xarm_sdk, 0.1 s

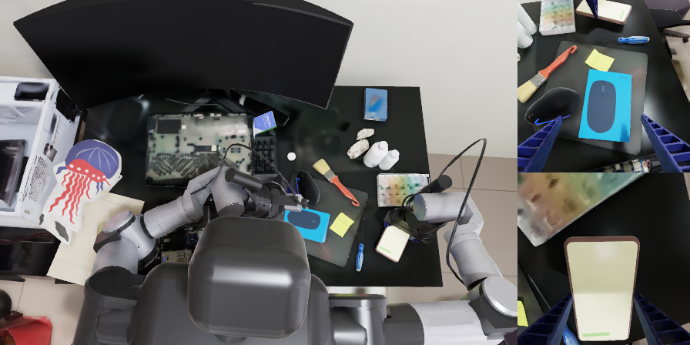R 271 -466 39, 2 2 -100, -44 -90 -2, 76. L 288 -136 118, 0 -71 -70, -100 6 -6, 103. Camera 37 -34 1210, 32 1 -95, 6 -100 1
right.set_servo_cartesian([270.6, -466.4, 39.2, -178.7, -0.6, -26.4])
right.set_gripper_position(629)
left.set_servo_cartesian([287.8, -135.5, 118.1, -175.4, -45.2, -96.8])
left.set_gripper_position(847)

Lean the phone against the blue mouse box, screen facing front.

right.set_servo_cartesian([274.4, -451.3, 58.9, -173.7, -2.9, -29.1])
right.set_gripper_position(332)
left.set_servo_cartesian([287.7, -135.5, 118.2, -175.5, -45.2, -96.7])
